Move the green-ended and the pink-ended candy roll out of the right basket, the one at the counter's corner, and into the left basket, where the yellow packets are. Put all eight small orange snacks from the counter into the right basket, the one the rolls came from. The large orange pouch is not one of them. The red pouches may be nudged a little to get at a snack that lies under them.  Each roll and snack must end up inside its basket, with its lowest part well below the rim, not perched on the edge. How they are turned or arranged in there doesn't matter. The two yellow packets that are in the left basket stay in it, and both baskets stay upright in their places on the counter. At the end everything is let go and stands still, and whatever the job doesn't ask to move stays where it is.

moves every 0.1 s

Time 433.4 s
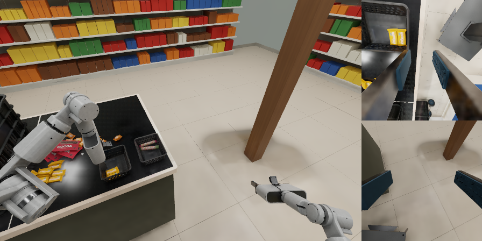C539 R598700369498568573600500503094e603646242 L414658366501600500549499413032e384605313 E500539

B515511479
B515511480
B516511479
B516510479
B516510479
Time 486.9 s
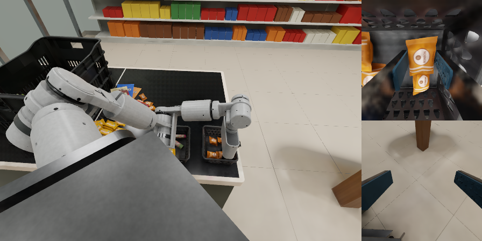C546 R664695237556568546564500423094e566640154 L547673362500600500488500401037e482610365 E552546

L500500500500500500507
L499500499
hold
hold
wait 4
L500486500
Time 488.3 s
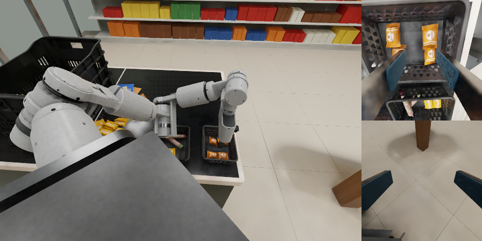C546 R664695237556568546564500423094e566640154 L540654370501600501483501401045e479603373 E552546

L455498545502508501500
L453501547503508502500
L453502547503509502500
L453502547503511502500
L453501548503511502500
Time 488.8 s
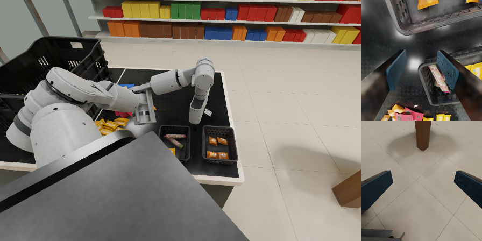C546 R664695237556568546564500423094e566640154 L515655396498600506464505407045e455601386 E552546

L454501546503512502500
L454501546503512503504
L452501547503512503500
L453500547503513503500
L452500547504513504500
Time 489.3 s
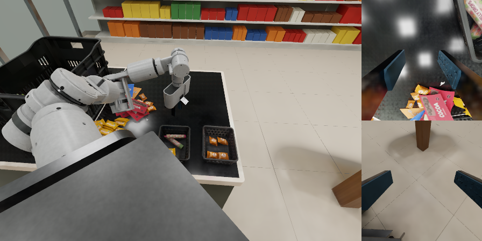C546 R664695237556568546564500423094e566640154 L493655418496599511443507418048e434593393 E552546

L453500547504512503500
L454501546503512503500
L452501546502511504500e472485500
L453501545502511504500e476486499
L454502545502510503500
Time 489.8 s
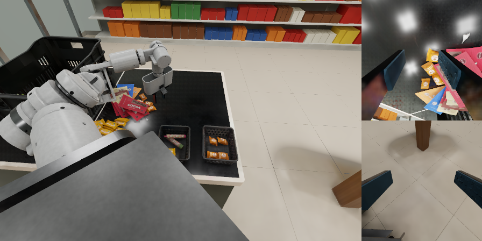C546 R664695237556568546564500423094e566640154 L466655446494598518423507437048e416583394 E552546

L455500545502510503500
L454500545502509503500
L455500545502508503500
L461511539502504502500
L469521534501502501500
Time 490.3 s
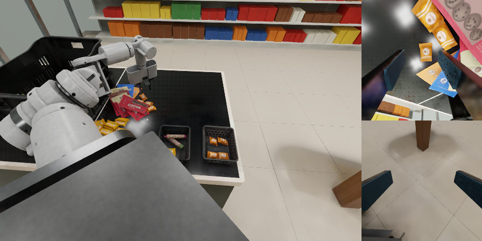C546 R664695237556568546564500423094e566640154 L445657469492597523415505448048e412577395 E552546

L484524520
L495526508
L500515503
L500504500
hold
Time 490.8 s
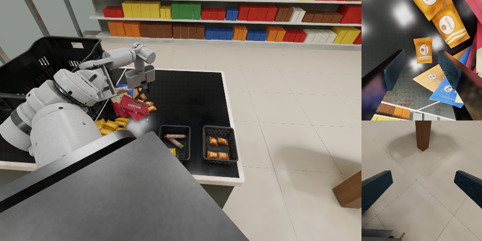C546 R664695237556568546564500423094e566640154 L440667474492597522414504449048e417580395 E552546

hold
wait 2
L497511502500496499500
L495521504500492499500
L496522504500495499500
L499521504
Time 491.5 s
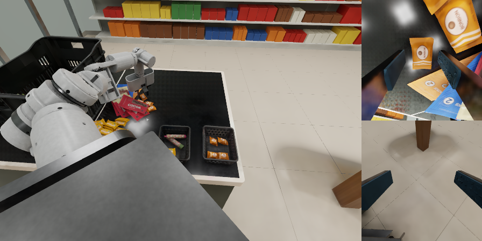C546 R664695237556568546564500423094e566640154 L438674475491597522418505443048e421583395 E552546

L500513502499500500460
L501503501500500500460
L501500501500500500462
L500500500500500500470
L500500500500500500470
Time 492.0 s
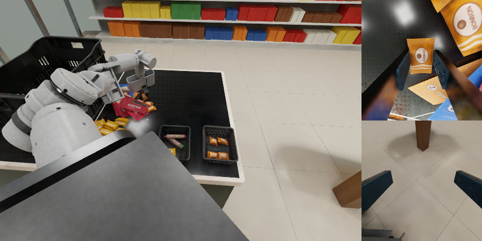C546 R664695237556568546564500423094e566640154 L439676476491597522418505443031e423583396 E552546

L500500500500500500470
hold
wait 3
L500485500
L500470500
L502456497
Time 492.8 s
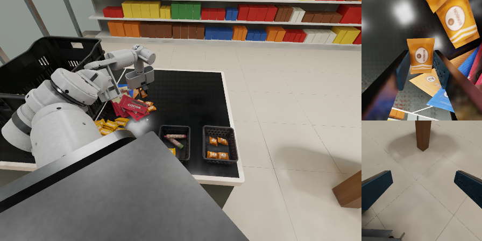C546 R664695237556568546564500423094e566640154 L439667475491597521418505444031e420581396 E552546

L506447493
L520463479500497499490
L534480466499495499490
L539494458498494499490
L543500456498492497490
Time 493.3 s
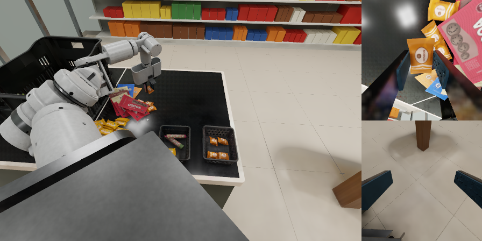C546 R664695237556568546564500423094e566640154 L455652460493598519424507435031e415578395 E552546

L544501454498490497490
L546500454498490497490
L545501454497489497490
L546501454497489497490
L547500455498488497490e531525496
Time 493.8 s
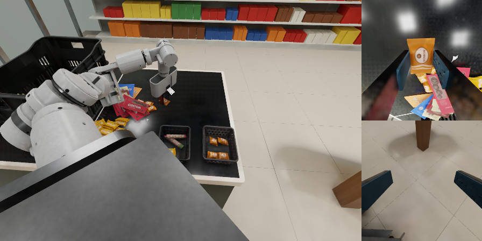C546 R664695237556568546564500423094e566640154 L479653434494599513441507419031e425587394 E552546

L547501454497487496490e535526494
L548502453496488496490
L547501453497488497490
L547500453497487497490
L547500454497488497490
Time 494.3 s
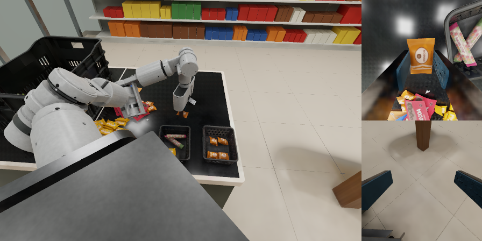C546 R664695237556568546564500423094e566640154 L501653411497600507462505408031e443597390 E552546

L547500454497489498490
L546500453497489498490
L548500452497490498490
L547500454497491499490
L543505457498493499490
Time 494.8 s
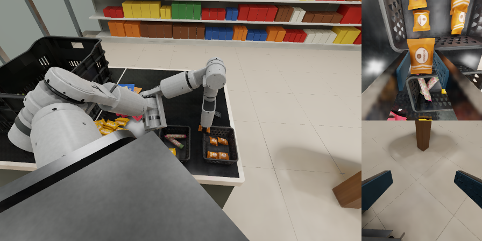C546 R664695237556568546564500423094e566640154 L529653384499600501484501401031e469604379 E552546

L541509459498495499490
L527524473499497499490
L513540486
L504538495
L500529499
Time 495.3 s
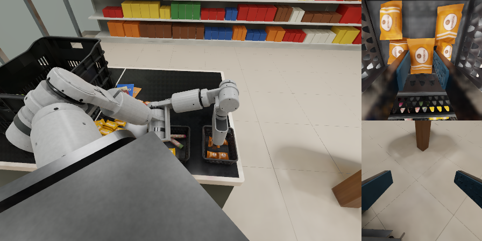C546 R664695237556568546564500423094e566640154 L538667374500600500488500401031e475609371 E552546

L499515500500500500514
L499504500500500500510
L500501500500500500506
hold
hold
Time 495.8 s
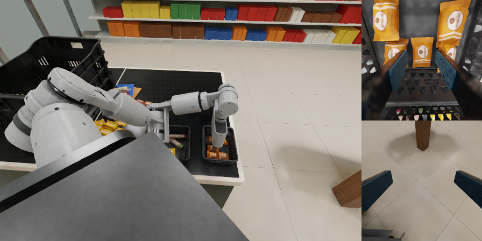C546 R664695237556568546564500423094e566640154 L538671374500600499488499401041e474611370 E552546

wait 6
L500486500
L500473500
L493466507
L486462514
L472477527500497500500
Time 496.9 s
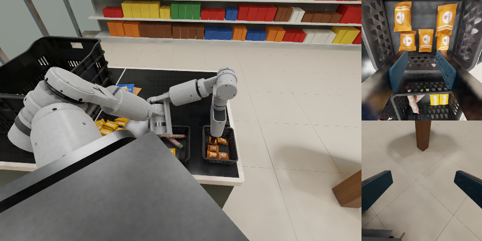C546 R664695237556568546564500423094e566640154 L534656378500600500489500401041e473606375 E552546

L461492537500494500500
L456499541500492500500
L455501543500491500500
L454501543500491501504
L455501542500490500500
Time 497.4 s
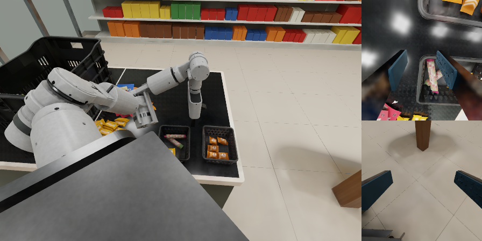C546 R664695237556568546564500423094e566640154 L511654401500600500504500400043e453604384 E552546

L455501542500490500500
L454501542500490501500
L455501542500489500500
L455501542501489500500
L455501542500490500500
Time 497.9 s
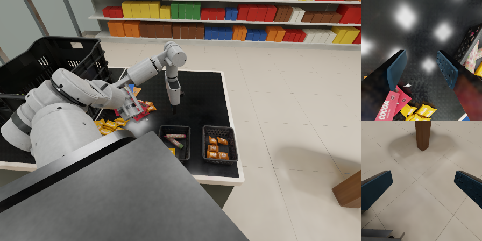C546 R664695237556568546564500423094e566640154 L487655424500600500523500403044e435599389 E552546

L455501542500490500500
L455501542500490500500
L456500541500492501500
L460500537500493501500
L465500533500495500500
